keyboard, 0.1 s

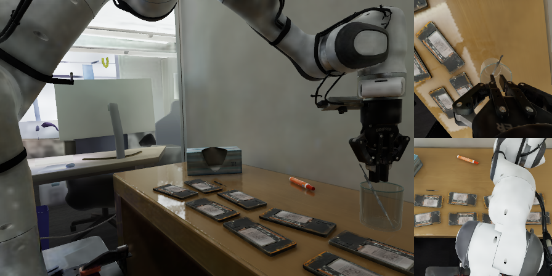R 369 162 585, 0 100 0, 98 0 21, 19. Camera 272, 0 11 99, 100 4 0

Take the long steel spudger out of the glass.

> f5
